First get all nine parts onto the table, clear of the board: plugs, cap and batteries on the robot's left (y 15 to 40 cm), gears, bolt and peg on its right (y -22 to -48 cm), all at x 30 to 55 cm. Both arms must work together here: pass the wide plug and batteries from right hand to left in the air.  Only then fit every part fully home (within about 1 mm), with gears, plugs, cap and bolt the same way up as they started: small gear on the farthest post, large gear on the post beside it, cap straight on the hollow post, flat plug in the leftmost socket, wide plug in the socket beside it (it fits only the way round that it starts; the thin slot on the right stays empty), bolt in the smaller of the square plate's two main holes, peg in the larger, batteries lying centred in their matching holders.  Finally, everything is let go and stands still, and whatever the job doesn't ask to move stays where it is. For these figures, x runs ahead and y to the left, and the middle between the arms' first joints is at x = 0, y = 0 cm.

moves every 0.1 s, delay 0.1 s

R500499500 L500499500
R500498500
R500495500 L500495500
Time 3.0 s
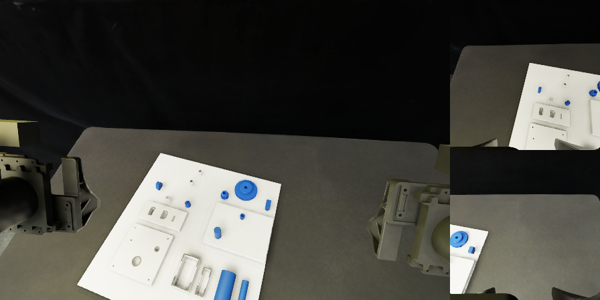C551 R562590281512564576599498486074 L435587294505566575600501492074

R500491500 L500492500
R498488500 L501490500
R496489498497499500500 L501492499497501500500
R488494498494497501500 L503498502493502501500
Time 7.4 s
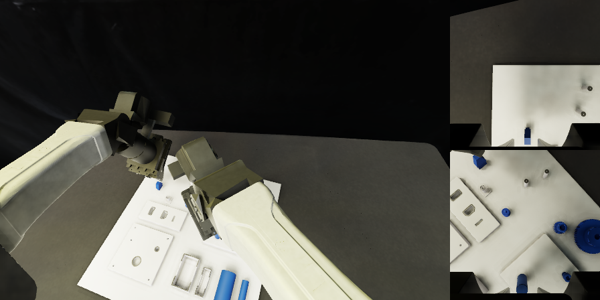C551 R492629295482592535587499548036 L451631332510592538595502470030

R501522492495499498500 L501524490493501501500
R501521492495499498500 L501524490493501501500
R501519492495499498500 L501523490493501501500
R501519492495499498500 L501523490493501501500
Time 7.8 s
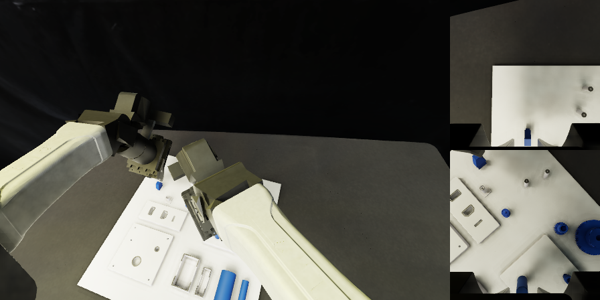C551 R491630295481592536587499548036 L451632332510592538595502470030

R501519491495499498500 L501521491494501501500
R501517492495499498500 L501514492496501501500
R500512494496499498500 L501505496
R500504497
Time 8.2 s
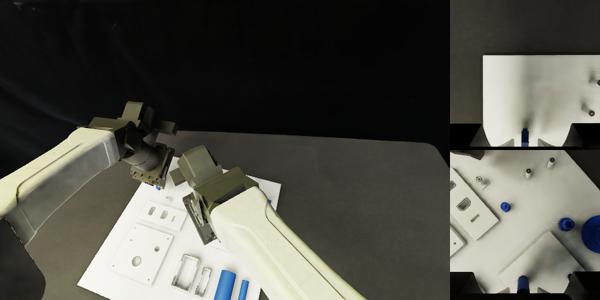C551 R492635293483593531587499549036 L451638329509594532595501469030

L500496502
R501496500 L499496502
R501496500 L499496502
R501496500 L499496502
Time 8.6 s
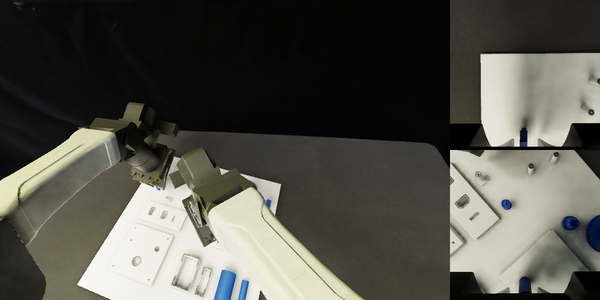C551 R492636293483594530587499549036 L451638329510594532595501469030

R500496501 L500496502
R500496502 L500496502
R499496502 L500496502
R499496503 L500496502
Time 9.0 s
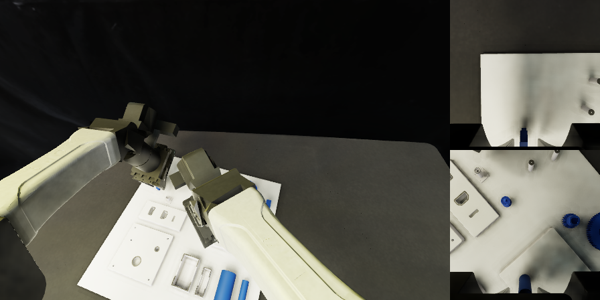C551 R492636292484594530587499550036 L451638329510594532595501469030

R499496503 L500497502
R499497502 L500497502
L500497502
L500497502
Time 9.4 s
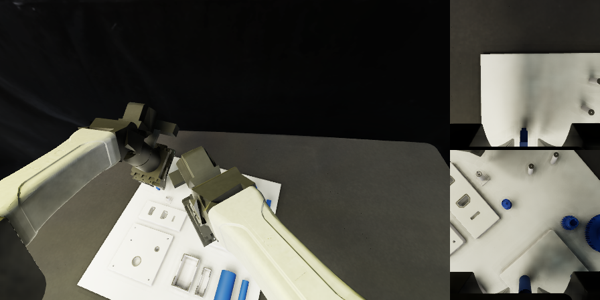C551 R492635293483594530587499550036 L451638329510594532595501469030

L500497502
L500497502
L500497501
L500497501
R500499500501500500465 L497497502
R500499500501500500465 L494497502
R500499500501500501478 L495497502
R500500500501500501487 L497497502
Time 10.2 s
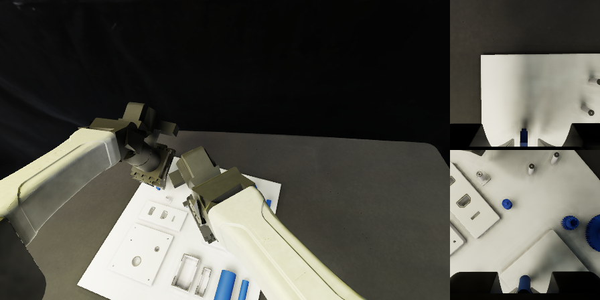C551 R492635293483594530587500550014 L451638329510594532595501469030

R500499500501500500487 L497497502500500500470
R501499500501500500487 L497498501500500500470
R500494500 L497499500500500500484
R500489500 L496502498499500500493
